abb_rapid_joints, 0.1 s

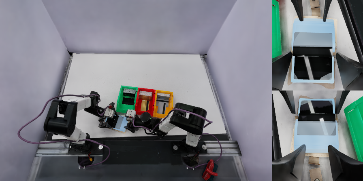R joints 65 105 26 56 -8 -3, 143 71 30, 24 89 -38, 96 -27 0, 44. L joints -9 89 35 -45 58 100, 162 155 39, -21 -82 -53, -97 25 0, 90. Camera -169 17 957, 52 -1 -86, 0 -100 1
T_ROB_R: MoveAbsJ [65.3,104.9,25.6,56.0,-8.2,-3.3], vmax, fine, tool0;
T_ROB_R: g_MoveTo 43.9;
T_ROB_L: MoveAbsJ [-8.6,88.6,34.7,-45.0,57.8,100.5], vmax, fine, tool0;
T_ROB_L: g_MoveTo 89.5;

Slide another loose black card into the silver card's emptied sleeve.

T_ROB_R: MoveAbsJ [65.3,106.0,25.2,56.8,-8.0,-3.2], vmax, fine, tool0;
T_ROB_R: g_MoveTo 44.0;
T_ROB_L: g_MoveTo 89.2;
